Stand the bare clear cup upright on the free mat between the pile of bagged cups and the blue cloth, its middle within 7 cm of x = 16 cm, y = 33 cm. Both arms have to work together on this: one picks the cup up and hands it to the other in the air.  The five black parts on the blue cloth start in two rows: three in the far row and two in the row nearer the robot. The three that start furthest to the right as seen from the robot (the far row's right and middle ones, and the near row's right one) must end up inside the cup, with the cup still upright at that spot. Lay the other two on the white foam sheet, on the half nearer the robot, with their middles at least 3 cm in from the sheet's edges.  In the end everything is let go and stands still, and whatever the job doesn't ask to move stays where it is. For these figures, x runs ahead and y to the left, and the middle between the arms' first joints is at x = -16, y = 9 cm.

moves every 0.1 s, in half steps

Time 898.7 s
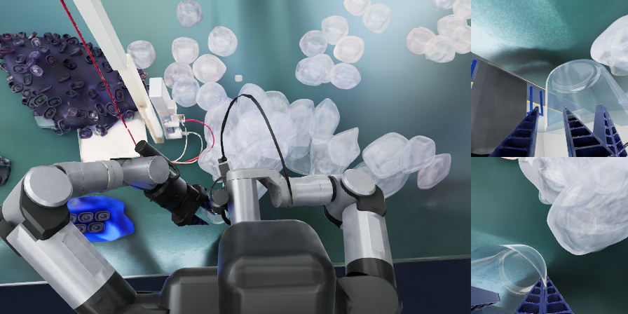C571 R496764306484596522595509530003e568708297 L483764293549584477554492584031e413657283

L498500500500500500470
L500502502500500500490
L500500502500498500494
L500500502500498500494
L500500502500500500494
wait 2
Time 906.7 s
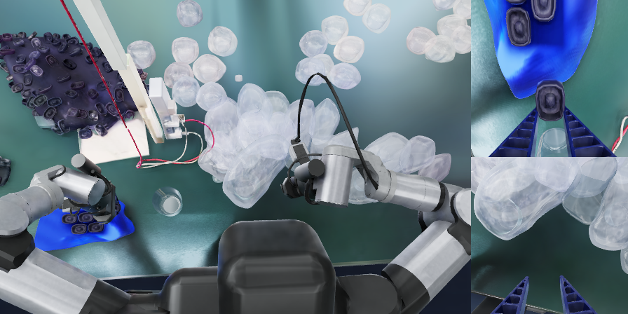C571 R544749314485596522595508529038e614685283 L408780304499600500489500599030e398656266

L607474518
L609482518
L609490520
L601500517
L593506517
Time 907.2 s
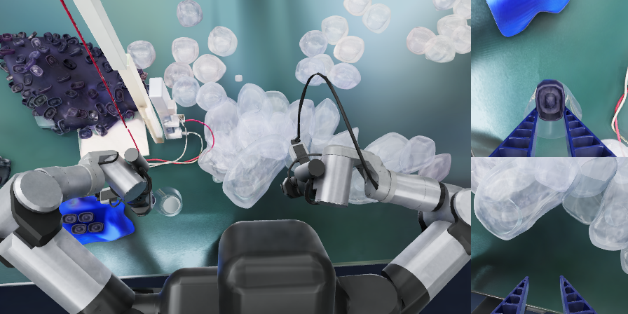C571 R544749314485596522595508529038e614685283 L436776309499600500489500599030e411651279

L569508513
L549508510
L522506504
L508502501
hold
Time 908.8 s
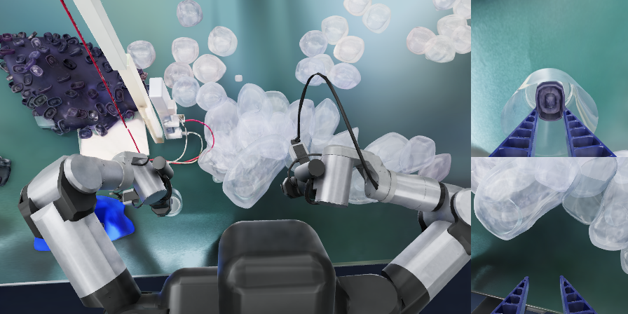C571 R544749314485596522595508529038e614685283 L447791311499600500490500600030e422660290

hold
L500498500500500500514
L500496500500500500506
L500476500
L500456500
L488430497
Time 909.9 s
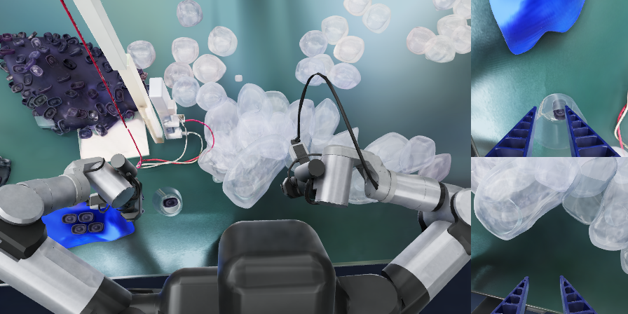C571 R544749314485596522595508529038e614685283 L426777305500600500490500600036e403653271

L391518460
L391516462
L391516460
L389518460
L398526462
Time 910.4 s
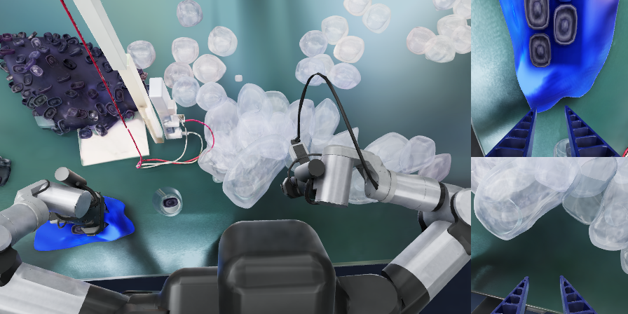C571 R544749314485596522595508529038e614685283 L401781296500600500491500600036e393657257

L406534467
L441538482
L467540490
L490524497
L494508496
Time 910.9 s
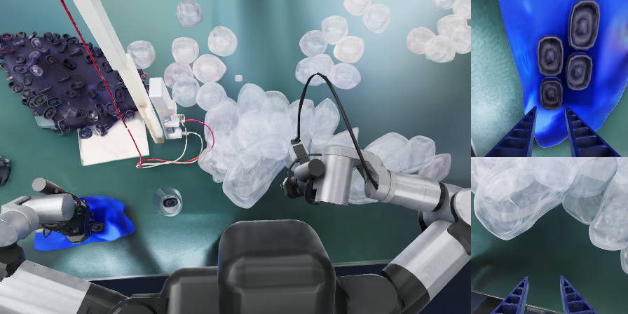C571 R544749314485596522595508529038e614685283 L388789291499600500489500599036e392662258

hold
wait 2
L500514500500500500509
L500526500500498500509
L500530500500498500505
L498530500
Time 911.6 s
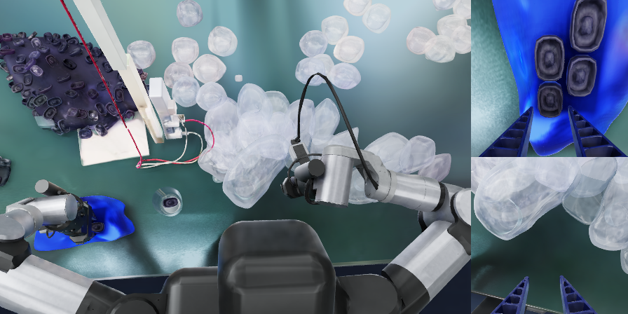C571 R544749314485596522595508529038e614685283 L388794292500600500488500599044e392665260

L498526500
L498520498
L500510500
hold
hold
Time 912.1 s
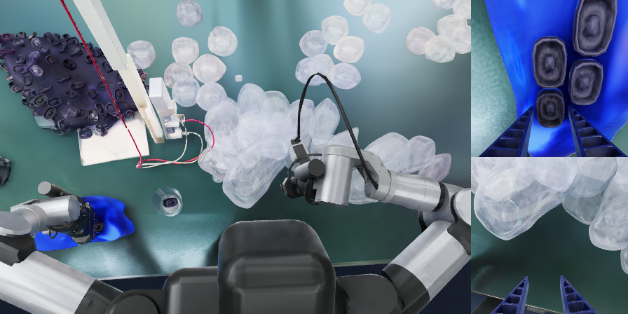C571 R544749314485596522595508529038e614685283 L388797292500600500488500599044e393667262

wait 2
L500500500500500500460
L500500500500500500460
L500500500500500500471
L500500500500500500471
L500500500500500500471
L500474500
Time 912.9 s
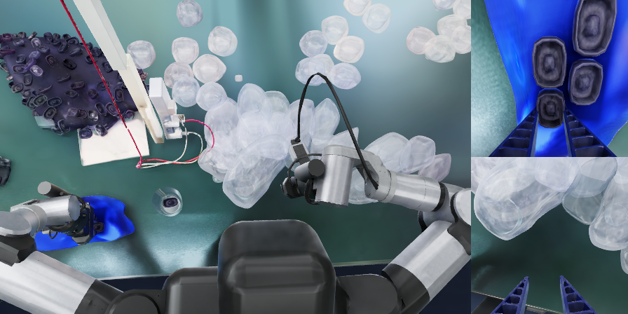C571 R544749314485596522595508529038e614685283 L388796292500600500489500599030e393666262

L502448500
L529428510
L559420520
L594440535
L609464538
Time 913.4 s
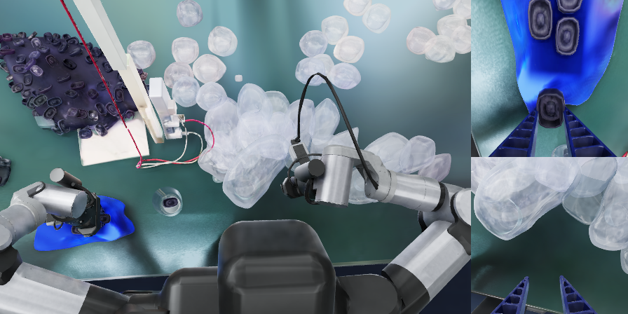C571 R544749314485596522595508529038e614685283 L401781297499600500488500599030e394656258

L618472535
L616474535
L616482537
L615488539
L610498536
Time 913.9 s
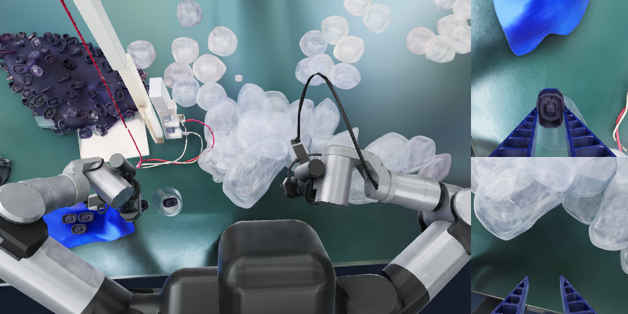C571 R544749314485596522595508529038e614685283 L428776305499600500488500599030e405651273

L604504536
L578508524
L555510518
L523506508
L506502502
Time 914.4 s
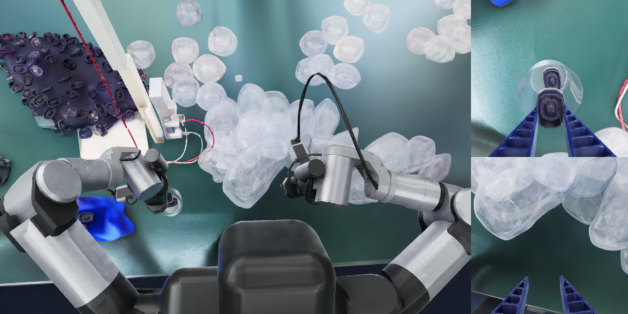C571 R544749314485596522595508529038e614685283 L446778311500600500490500599030e418652285

hold
hold
L498518500
L498534500
L498548498
L498552500
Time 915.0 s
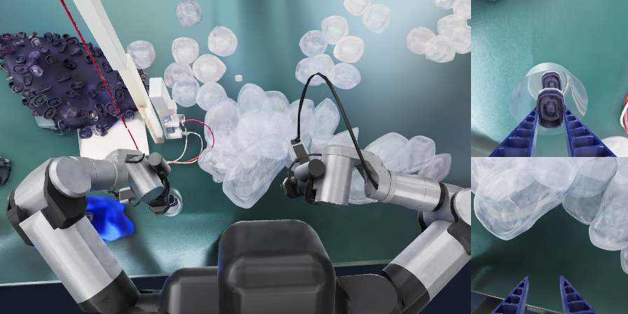C571 R544749314485596522595508529038e614685283 L446784311500600500489500599030e419656287

L496544498
L496534498
L498518500
L498506500e492508497
Le490504495
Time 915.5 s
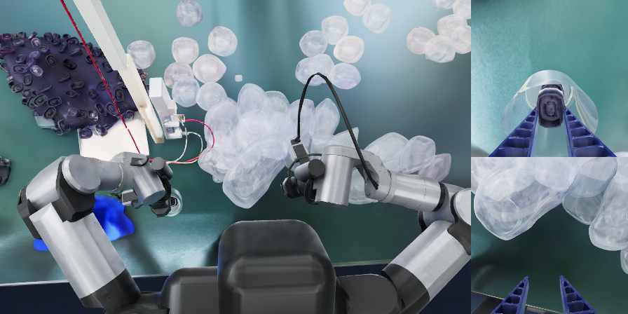C571 R544749314485596522595508529038e614685283 L446791311499600500489500599030e421661290

hold
hold
hold
L498498500500498500514
L498496500500500500506
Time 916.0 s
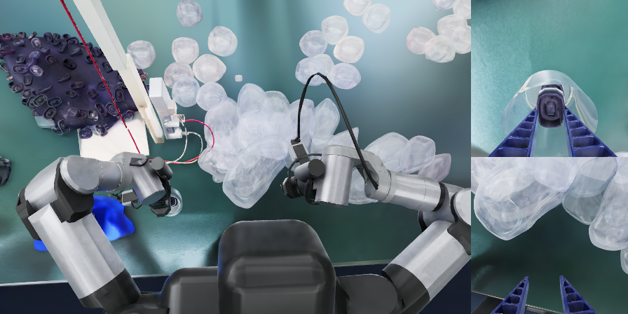C571 R544749314485596522595508529038e614685283 L446791311500600500488500599034e420660289

L500472500
L502452500
L486430499
L466416494
L429452487
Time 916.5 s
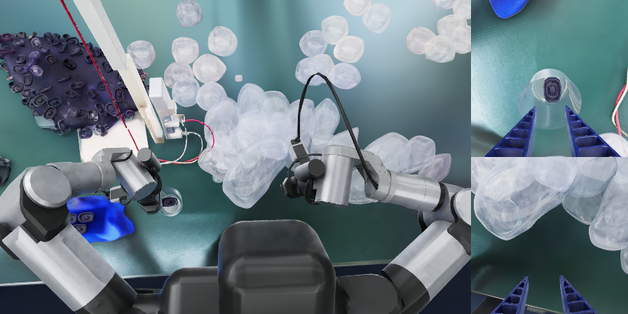C571 R544749314485596522595508529038e614685283 L440776311500600500488500599036e412653280

L399496481
L382516473
L383516477
L381516477
L381516477
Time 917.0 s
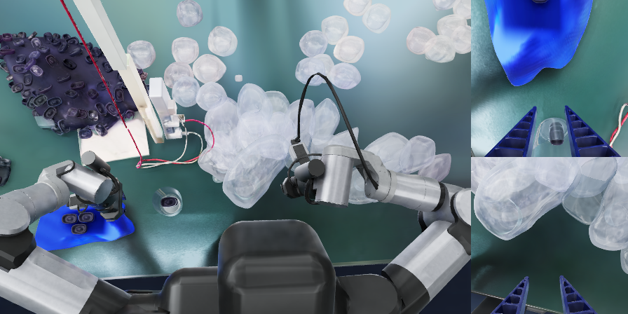C571 R544749314485596522595508529038e614685283 L411779305500600500489500599036e398656266

L383516477500500500500
L383516479
L389524482
L397532482
L433538489
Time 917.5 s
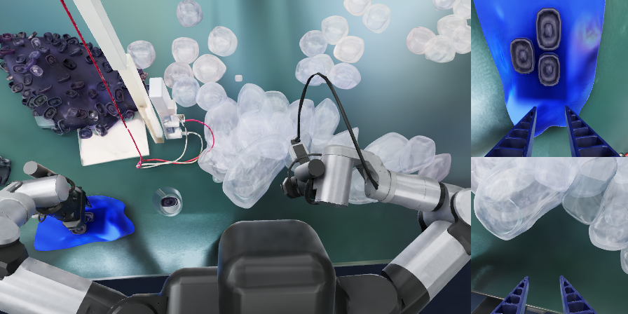C571 R544749314485596522595508529038e614685283 L386784301501600500489500599036e392662260

L464542493
L492526499
L496508498
hold
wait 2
L502512502500502500509
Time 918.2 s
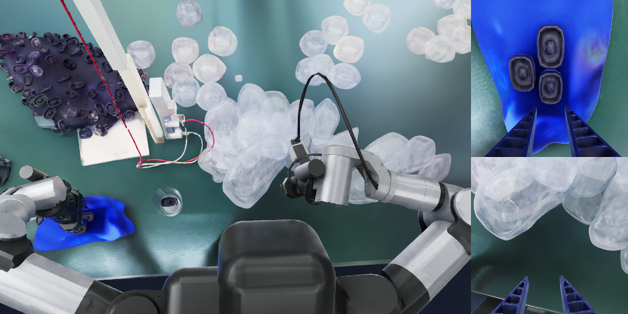C571 R544749314485596522595508529038e614685283 L381790300500600500489500599037e393667262

L500524500500502500509
L500530498500502500505
L498530498
L500526500
L498520500
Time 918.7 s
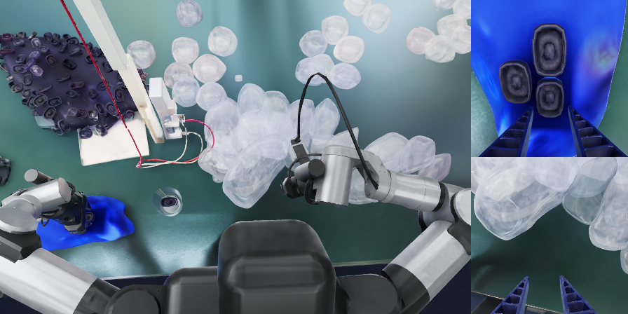C571 R544749314485596522595508529038e614685283 L381796300500600500490500599044e394671265

L500510500
hold
hold
hold
L500500500500500500460
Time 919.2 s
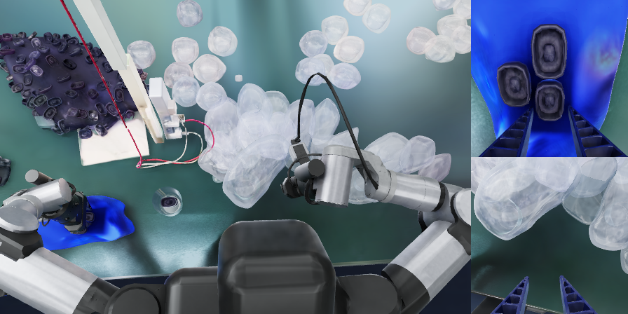C571 R544749314485596522595508529038e614685283 L381797300500600500490500599037e394672265

L500500500500500500460
L500500500500500500471
L500500500500500500471
L500500500500500500471
L502478500
L502454500
L524432504
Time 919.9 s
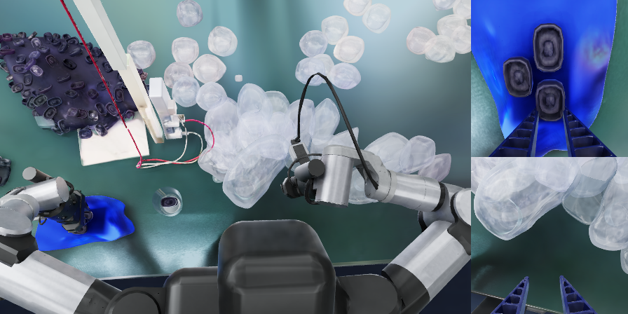C571 R544749314485596522595508529038e614685283 L382791300499600500490500599030e393668263

L548422508
L583440516
L603464518
L613476516
L613478518
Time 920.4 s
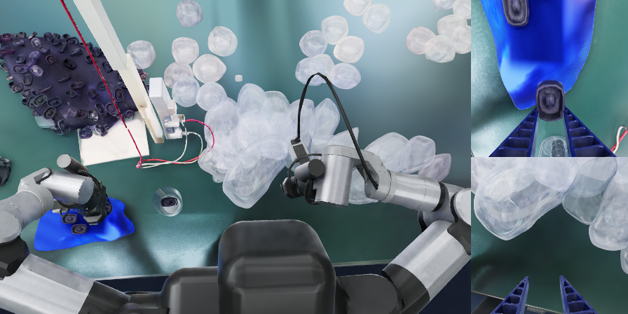C571 R544749314485596522595508529038e614685283 L405779304499600500489499599030e396657263

L611480518
L609480516
L609488516
L611494516
L605502518
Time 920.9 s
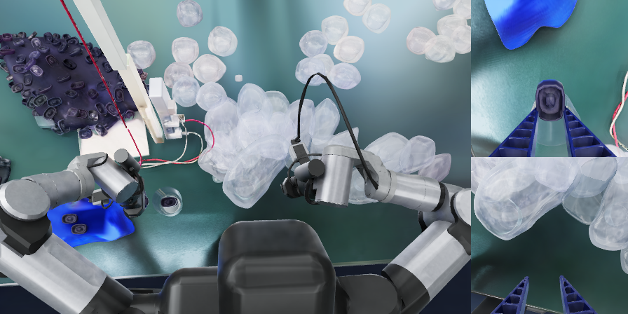C571 R544749314485596522595508529038e614685283 L433776309500600500489500599030e407652276

L595508517
L571508513
L550508508e546498531
L522506504
hold
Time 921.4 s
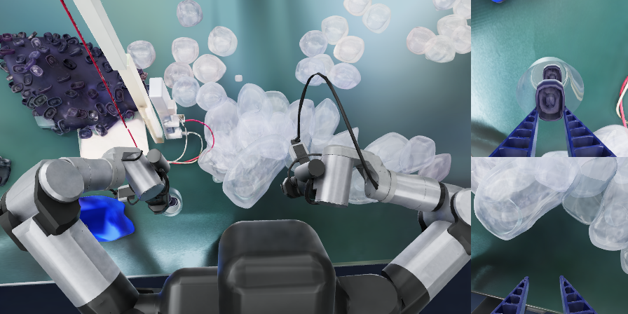C571 R544749314485596522595508529038e614685283 L447778311500600500491500600030e418652285

L496500502
hold
hold
hold
hold
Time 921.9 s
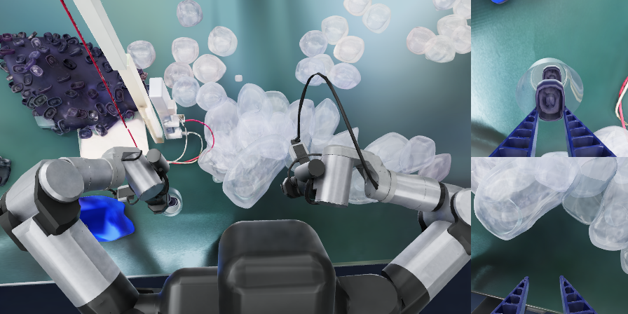C571 R544749314485596522595508529038e614685283 L447778311500600500490500600030e418652285

L500516500
L500532500
L498546496
L498550498
L498544498
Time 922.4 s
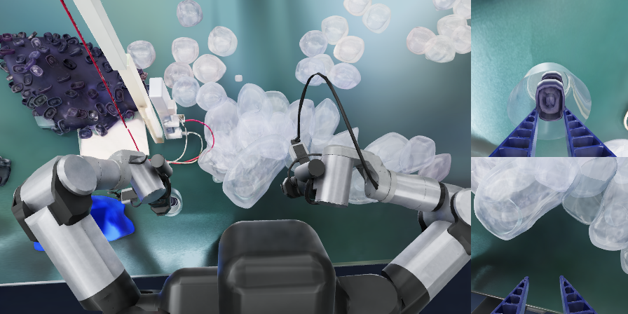C571 R544749314485596522595508529038e614685283 L447786311500600501490499599030e421657289

L496534500
L498518500e494518502
L498506498e490510497
hold
hold
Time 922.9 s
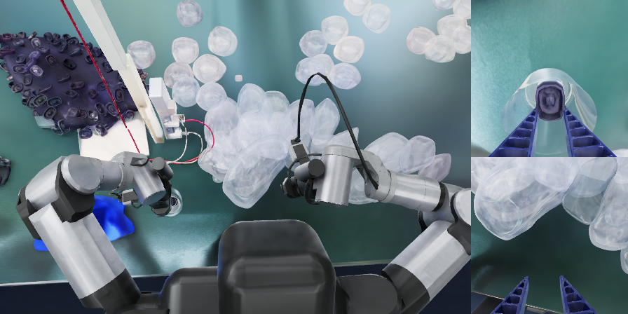C571 R544749314485596522595508529038e614685283 L447790311500600500489499599030e421660290

hold
L502498500500500500514
L502496500500500500506
L502472500
L500450500
L480430497500502504500
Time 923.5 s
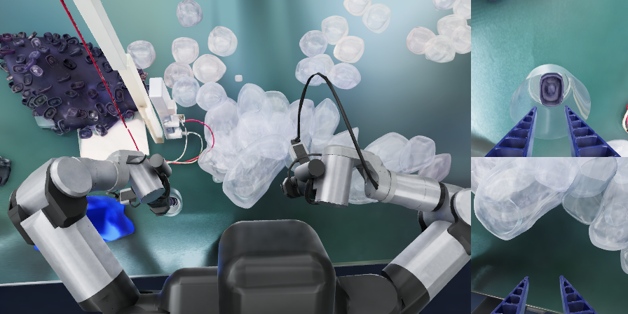C571 R544749314485596522595508529038e614685283 L446785311499600500488500599036e419657288

L457422487499502508500
L420458476499502520500
L394498466496502528500
L381514459496500532500e488502493
L383514461496500532500
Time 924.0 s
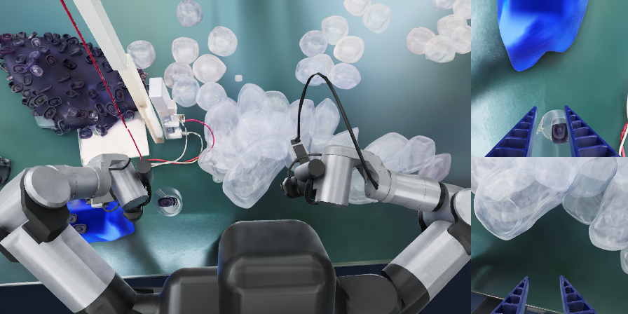C571 R544749314485596522595508529038e614685283 L422777304478597499490499599036e414650281

L385516457496500532500
L383516459496500532500
L383516457494498532500
L381514459496498532500
L389522462496500532500e485542507
